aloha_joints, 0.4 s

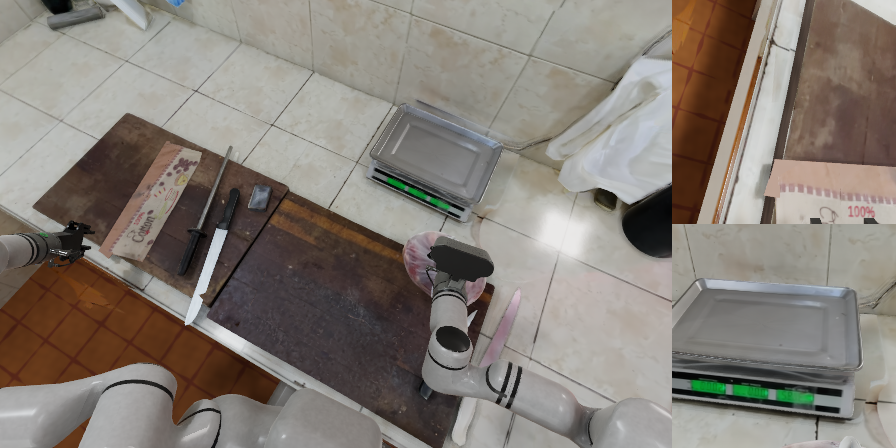R joints 77 80 -149 -105 -152 -76 279, 508 -59 200, 80 11 -59, 14 -99 0, 18. L joints 45 -45 68 85 85 53 -250, 139 685 168, 33 34 -88, 88 21 42, 32. Camera 130 24 927, 38 20 -90, 47 -88 0
[0.793, -0.791, 1.195, 1.481, 1.486, 0.922, -4.361, 0.52, 1.347, 1.392, -2.601, -1.836, -2.647, -1.324, 4.862, 0.29]

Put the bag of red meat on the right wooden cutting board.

[0.793, -0.791, 1.195, 1.481, 1.486, 0.922, -4.361, 0.51, 1.335, 1.494, -2.611, -1.900, -2.722, -1.399, 4.887, 0.00]
